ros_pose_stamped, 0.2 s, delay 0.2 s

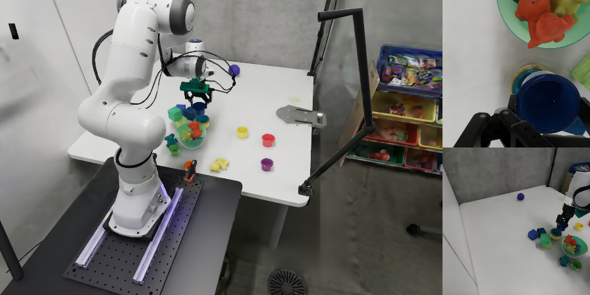R 601 -1 150, 1 2 -100, -5 100 1, 73. Camera -481 -406 940, 70 19 -69, 25 -97 -1
pose: {position: {x: 0.6012, y: -0.0007, z: 0.1499}, orientation: {x: -0.024, y: 1.000, z: 0.008, w: 0.007}}
gripper: {position: 0.0734}

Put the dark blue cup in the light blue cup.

pose: {position: {x: 0.6241, y: -0.0007, z: 0.1214}, orientation: {x: -0.038, y: 0.999, z: 0.000, w: -0.002}}
gripper: {position: 0.0589}
